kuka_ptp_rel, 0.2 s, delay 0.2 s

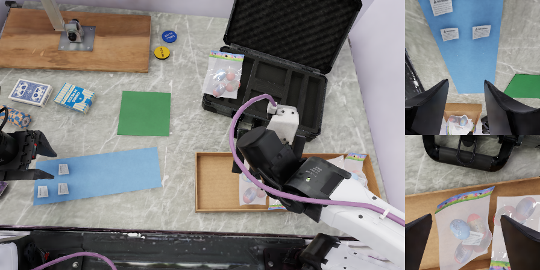R joints 43 65 40 -36 34 40, 229 -191 98, 68 -12 -72, -12 -99 5, 87. L joints 8 74 54 -71 4 -86, 198 286 104, 0 -7 -100, 100 6 0, 46. Camera 13 4 707, 41 -9 -91, 0 -100 9

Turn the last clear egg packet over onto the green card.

R: PTP_REL {A1 -3.00, A2 5.81, A3 6.19, A4 -1.01, A5 -3.13, A6 -1.99}
R: GRIP(87.0)
L: GRIP(46.9)
